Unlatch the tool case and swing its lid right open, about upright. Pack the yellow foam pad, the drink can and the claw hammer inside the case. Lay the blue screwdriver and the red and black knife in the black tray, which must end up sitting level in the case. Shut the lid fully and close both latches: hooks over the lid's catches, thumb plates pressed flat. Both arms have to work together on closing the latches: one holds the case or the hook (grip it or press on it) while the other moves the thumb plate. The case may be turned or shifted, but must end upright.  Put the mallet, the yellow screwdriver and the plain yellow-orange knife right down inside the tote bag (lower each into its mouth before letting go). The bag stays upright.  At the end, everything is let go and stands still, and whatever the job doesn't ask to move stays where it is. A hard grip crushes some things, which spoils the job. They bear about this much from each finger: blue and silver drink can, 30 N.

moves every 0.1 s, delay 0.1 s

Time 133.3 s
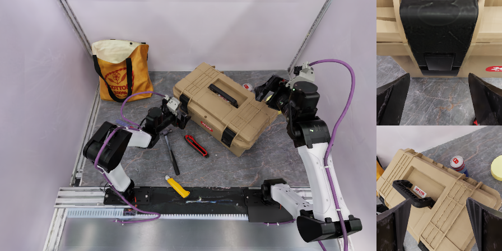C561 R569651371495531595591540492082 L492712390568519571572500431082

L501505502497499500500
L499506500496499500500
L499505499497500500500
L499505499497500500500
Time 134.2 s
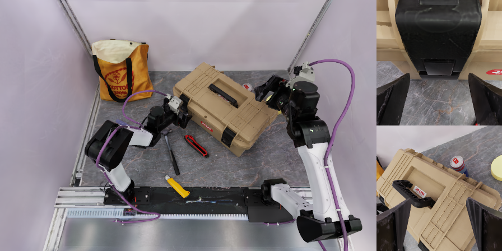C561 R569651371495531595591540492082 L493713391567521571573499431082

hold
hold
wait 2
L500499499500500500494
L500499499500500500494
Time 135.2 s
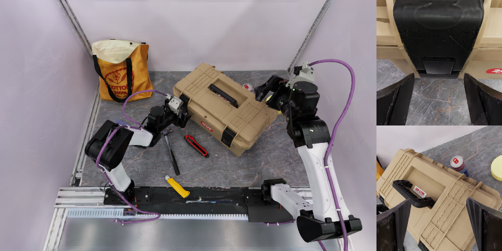C561 R569651371495531595591540492082 L493714390567522571572498431065

L500499500501500500488
L500498500501500500488
L500498500501500499488
L500498500501500500489
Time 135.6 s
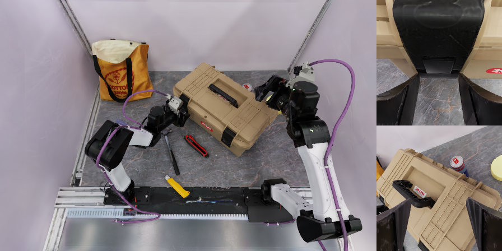C561 R569651371495531595591540492082 L493714390567522571573498431052

L500498500501500499492
L500498500501500499494
L500498500501500500494
L495497494501500500504
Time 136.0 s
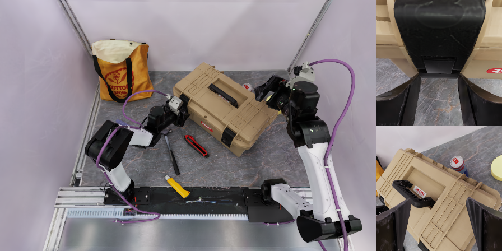C561 R569651371495531595591540492082 L493714390567522571573498431050

L489495488
L485491484
L482486480
L484481482
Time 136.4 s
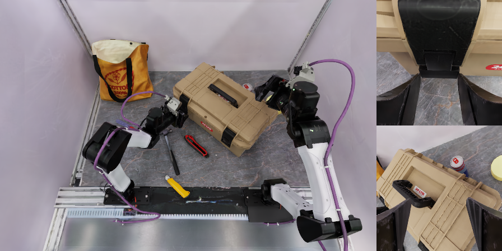C561 R569651371495531595591540492082 L491713388567522571573499432050

L487478485
L490475488
L492472490
L495469494
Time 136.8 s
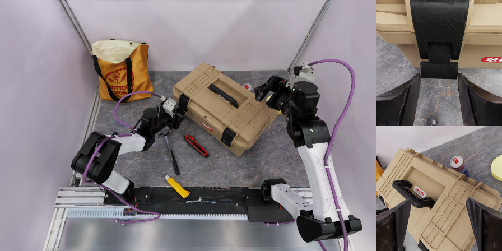C561 R569651371495531595591540492082 L487708384566523571573500432050

L498467497501501497500
L500473499500501497500
L502478501500501496500
L502480501501501496500
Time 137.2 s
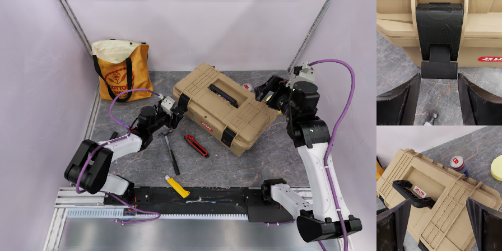C561 R569651371495531595591540492082 L486704383566525571573500432051

L502481502502501495500
L502481502502501495500
L502481502502501495500
L502482501502501495500
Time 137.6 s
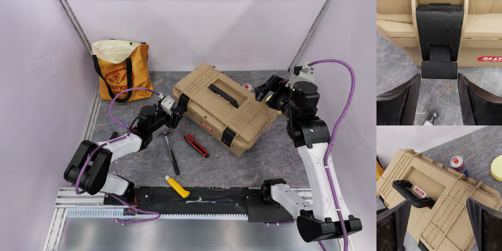C561 R569651371495531595591540492082 L486704383566526570573500431050

L503483502503500496500
L503486502503500496500
L503490503503500497500
L503491503503500497500
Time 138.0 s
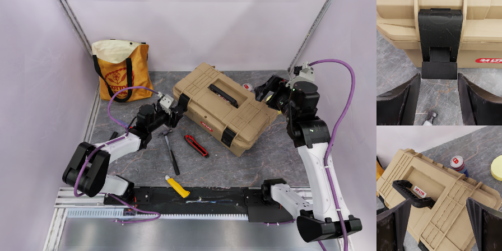C561 R569651371495531595591540492082 L485702382567525570573499431050

L503491502503500497500
L503491502503500498500
L503491502503500498500
L502492503503500498500
L501492503503500498500
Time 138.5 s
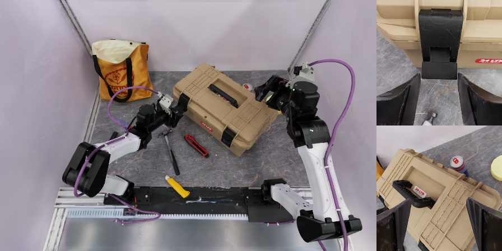C561 R569651371495531595591540492082 L485702382567525570573498431050

L501492503503500498500
L502493502
L502494502
L501496502
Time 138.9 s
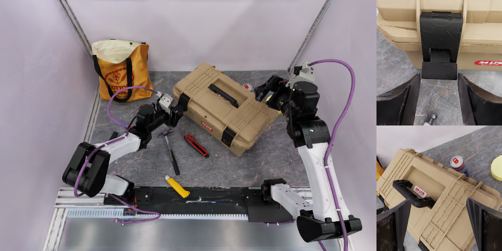C561 R569651371495531595591540492082 L486700383567523571573497432051

L500498501
hold
L500502500
L500504499
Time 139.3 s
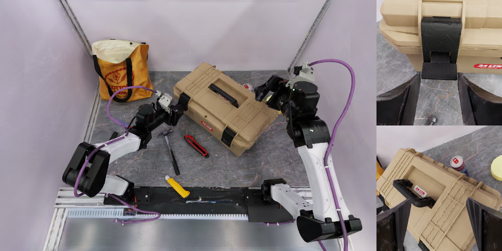C561 R569651371495531595591540492082 L486698384567520571573498432051

L499505499
L499506498
L499506499
L500507498498500502500
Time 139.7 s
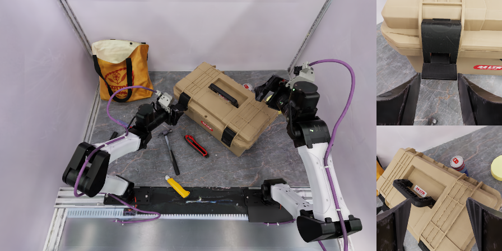C561 R569651371495531595591540492082 L486698384567519571573498432051

L499507498498500502500
L499507498498500502520
L499507499498500502520
L498509498498500503517
L494520496494498505500
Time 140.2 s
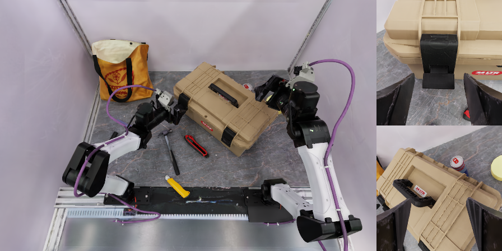C561 R569651371495531595591540492082 L487694385569514571572499430069

L493524496493498505500
L494524496493498505500
L494522496494498505500
L487517483495498504500
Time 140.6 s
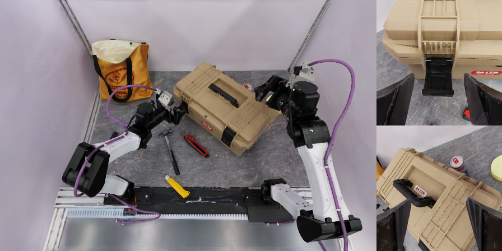C561 R569651371495531595591540492082 L487695384569516570572498430069

L480511472496498504500
L480503470498499502500
L493497468
L506504467
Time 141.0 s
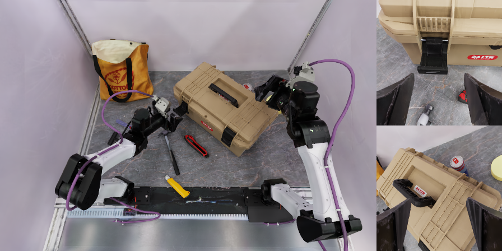C561 R569651371495531595591540492082 L483696376568519571572498431069

L513515462497500502500
L520517461497500502500
L520514466498497501500
L521514469498495500500
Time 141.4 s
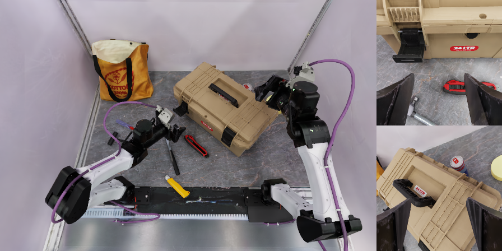C561 R569651371495531595591540492082 L488698363571520567569500428069

L513512482498494500500
L513509486499493499507
L517506487500493498507
L525508480500494497506
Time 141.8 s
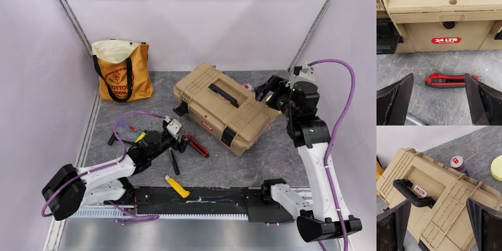C561 R569651371495531595591540492082 L495702354571523567569501427073

L532512477500496498505
L531512483500494497500
L532509487501493496500
L523500495501493494500
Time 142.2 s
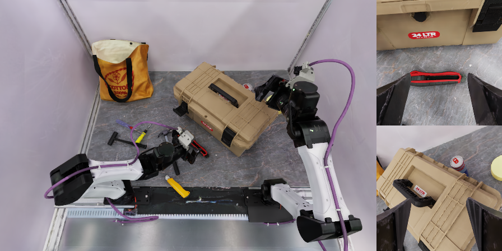C561 R569651371495531595591540492082 L505708344571526565567503425080

L528493497502493492500
L536487498502494490500
L546489495502495490500
L549494494502497492500
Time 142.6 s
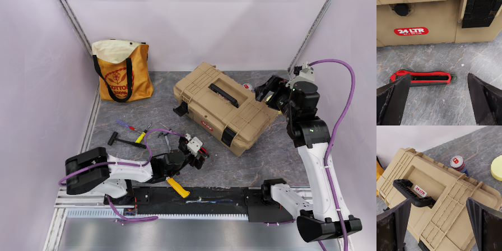C561 R569651371495531595591540492082 L514713339570527566568505427080

L543494498501496492500
L538492502501495491500
L532492503501496492500
L523492503501496492500
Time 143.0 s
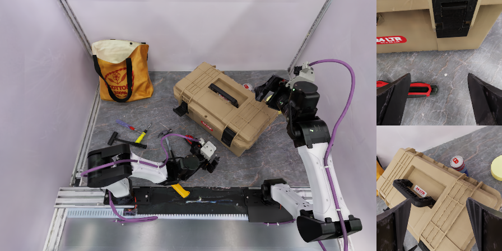C561 R569651371495531595591540492082 L524714338570526567568505427080

L519493506501497493500
L517492508500497493500
L518492509500498494500
L517493510500498494500
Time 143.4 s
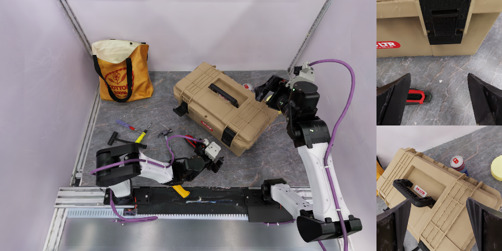C561 R569651371495531595591540492082 L528714338569524568569504428080

L516495509500499495500
L515496510500499495500
L515496511500499495500
L514495511500498495500
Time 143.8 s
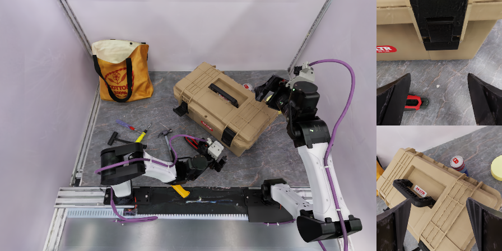C561 R569651371495531595591540492082 L531715340569524569570504428080

L513494508500499495500
L510494506500499495500
L508494506500499496500
L508494506500499496500
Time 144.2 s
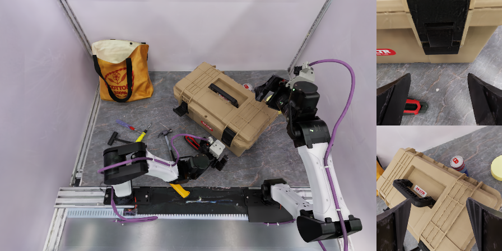C561 R569651371495531595591540492082 L532715340569523569570504429080

L508495506500499496500
L507495505500499496500
L504497503500500497500
L502498501
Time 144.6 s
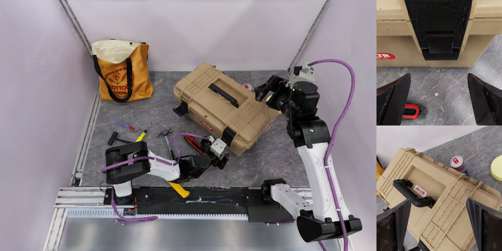C561 R569651371495531595591540492082 L533714342569521570571502429080

L501498500
hold
hold
hold
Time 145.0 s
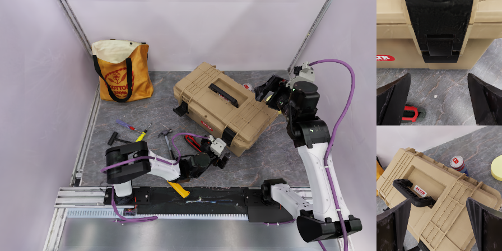C561 R569651371495531595591540492082 L534713342569520569571501429080

hold
L504501503
L507501505
L509501507
L507502505
L505502505
L505503505
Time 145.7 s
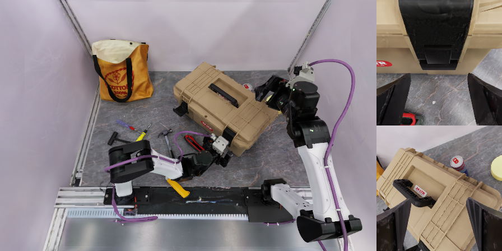C561 R569651371495531595591540492082 L537713343569520569571500429080

L506503506
L506505507
L504505505499501503500
L502505503499501503500
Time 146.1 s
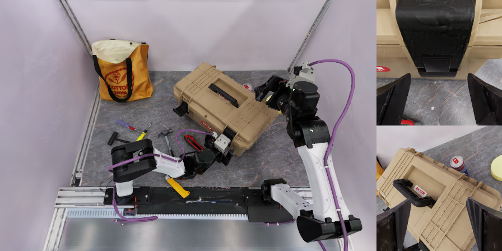C561 R569651371495531595591540492082 L539713345569519569571499429080

L500505501500501503500
L499505499500501503500
L498506499500501503500
L498506499500501503500
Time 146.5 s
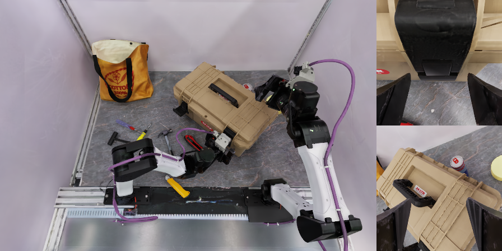C561 R569651371495531595591540492082 L539712346570519569570499429080

L498506499500500503500
L498505500500500503500
L498505500
L498504500
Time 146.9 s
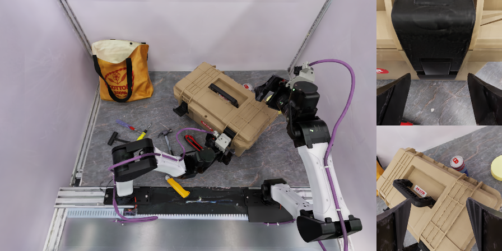C561 R569651371495531595591540492082 L539713346570520568570500429080

L499502500
hold
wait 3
L499500500500500500494
L499500500500500500494
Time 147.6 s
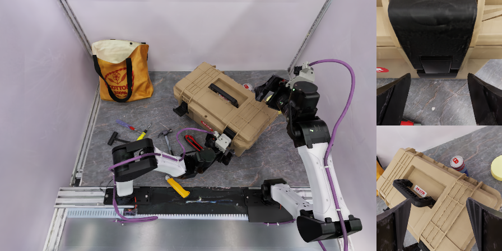C561 R569651371495531595591540492082 L539714346570521568570501428079

L499500500500500500488
L499500500500500500488
L499500500500500500488
L499500500500500500488
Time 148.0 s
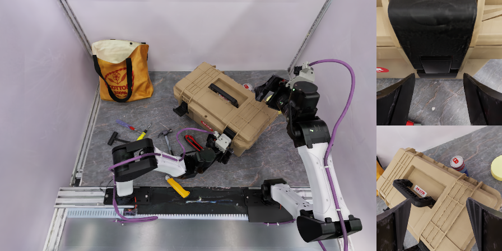C561 R569651371495531595591540492082 L539714346570521568570501428063

L499500500500500500488
L499500500500500500488
L499500500500500500488
L500500499500500500491
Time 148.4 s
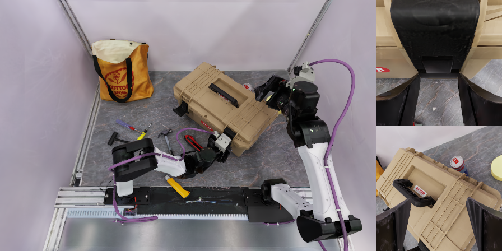C561 R569651371495531595591540492082 L539714346569521569570501429051

L501500499500500500492
L501500499500500500494
L500500499500500500494
L495498494500500500504
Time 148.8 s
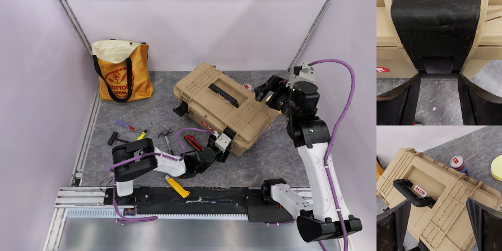C561 R569651371495531595591540492082 L539714346569521569570501429050

L489496488
L485492485
L481487482
L482481482
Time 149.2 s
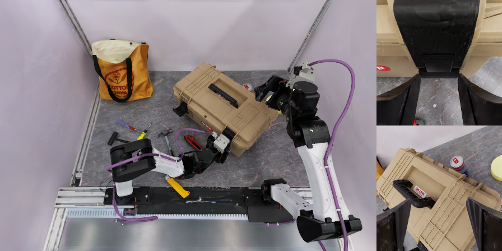C561 R569651371495531595591540492082 L537713344570521568569501428050

L484476484
L487472488
L490469491
L493465495501498498500
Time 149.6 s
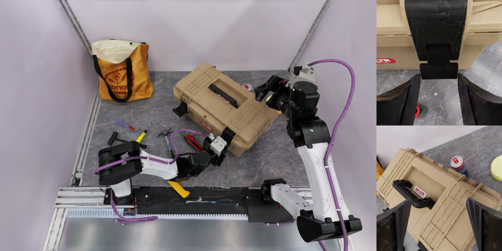C561 R569651371495531595591540492082 L533709340570524567568502427051

L496461497501498497500
L498466500501498496500
L500470502502497496500
L501473503503497495500
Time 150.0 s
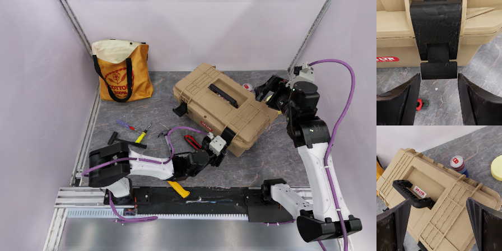C561 R569651371495531595591540492082 L531706339571526566568502427051

L502474503503497494500
L502474503503497494500
L502474503503497494500
L502474503503497494500
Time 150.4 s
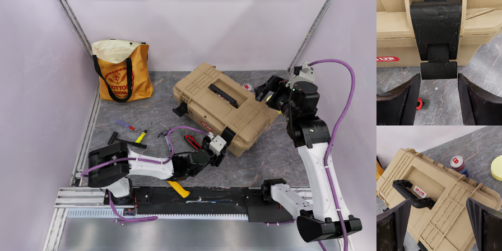C561 R569651371495531595591540492082 L531706338570527566568502427051

L502476503503497494500
L502478504503497494500
L503482505502498494500
L504485505502498495500
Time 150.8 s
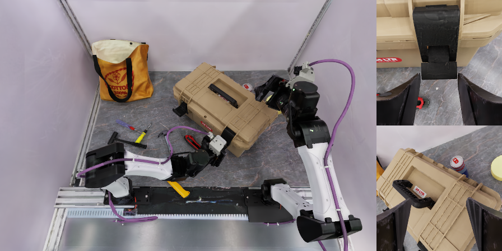C561 R569651371495531595591540492082 L531703338570526567569503427051

L504487504502499495500
L504489503501499495500
L503491503501500496500
L502494502501500497500
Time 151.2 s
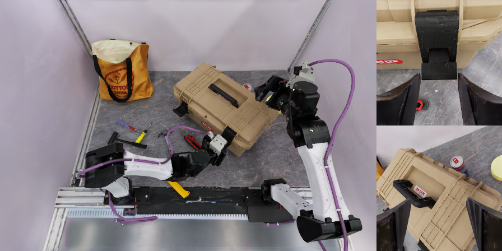C561 R569651371495531595591540492082 L532701338570524568569502428051

L501496502
L501498502
hold
L499503501
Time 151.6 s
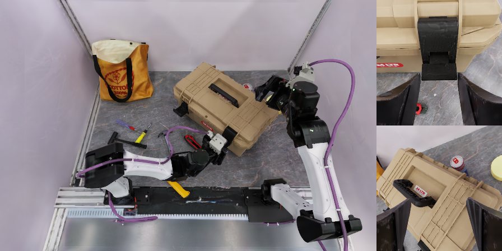C561 R569651371495531595591540492082 L532699339570520568570500428050

L499505500
L499506500
L499506500
L499506500
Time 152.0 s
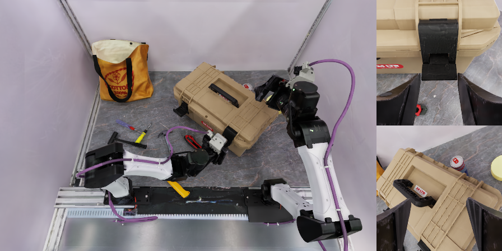C561 R569651371495531595591540492082 L532698339570519568570500428050

L499507500
L499507500499501502520
L499507500499501502520
L498508499499501503517
L499516492497502505500
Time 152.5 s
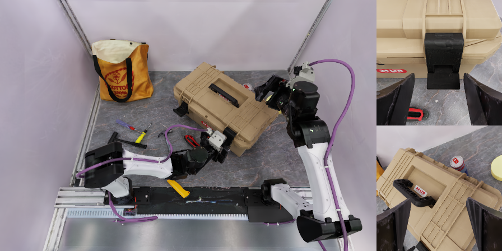C561 R569651371495531595591540492082 L532695342569516570571499430069

L499519490497503506500
L499519491497502506500
L498518492497502505500
R502491512500496496500 L486512485496501504500
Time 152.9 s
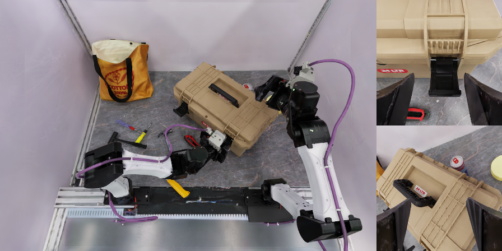C561 R569651371495531595591540492082 L532696341569517570571500430069

R505482524500492493500 L474506480496499503500
R505475528501490491500 L468502479496498502500
R506475534500488489500 L461494488495495500500
R504478532500485488500 L457496498493493500500
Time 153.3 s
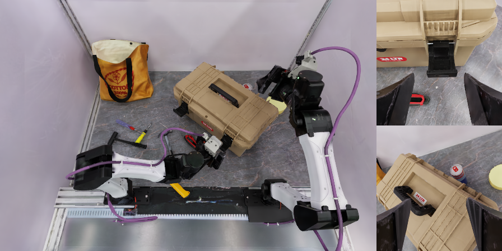C561 R571647379493532595593536495082 L527696335571521568569500428069

R504473531501483487500 L450503504492491503500
R503475521503486490500 L461508504493493504500
R502481522502485490500 L460511508493491505500
R501486524501484490500 L458514511492491506500
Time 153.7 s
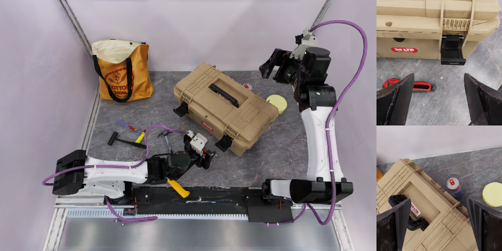C561 R574641390485533593596527506082 L516690333569522569572494431069

R504483533501483490500 L450514513491490506500
R503487527501487492500 L458511511493491505500
R502495527500486492500 L460511510493492505500
R501498526500485492500 L460515510492492507500
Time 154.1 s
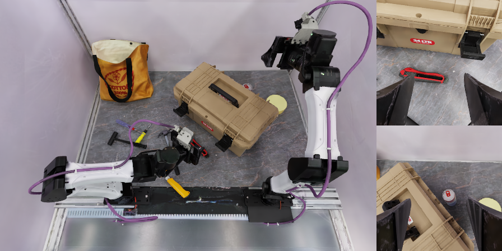C561 R576637401477534591597519517082 L504688337563526573577491437069

R504495534502483491500 L453516513491491507500
R504498526502486493500 L463514509493493505500
R502511523501486494500 L464513508493494505495
R501519521500484494500 L464516509492494507495
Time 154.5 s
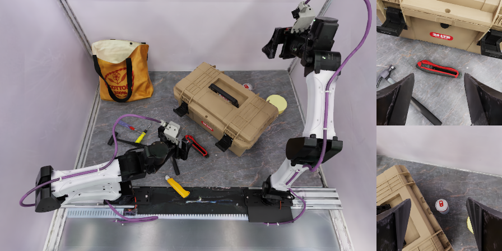C561 R578638412469534589595513529082 L492687341556530577583489445069

R501519526503482494500 L456516513491492507500
R502514522503486495500 L465512510492493506500
R501524517503485496500 L467509508492494505500
R499524512505484496500 L468508508492494505500
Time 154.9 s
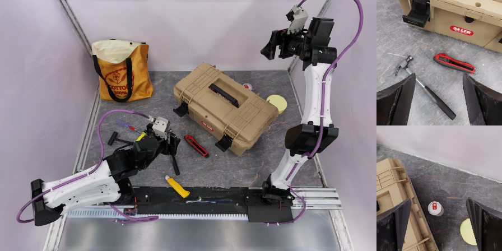C561 R580647421459538583591510541082 L479689344547537580588490453065

R499527512507482496500 L460503512492492504500
R499524511506485497500 L469498509495494502500
R499530510506484497500 L470496506496495502495
R498534507506483498500 L470498505495495504495
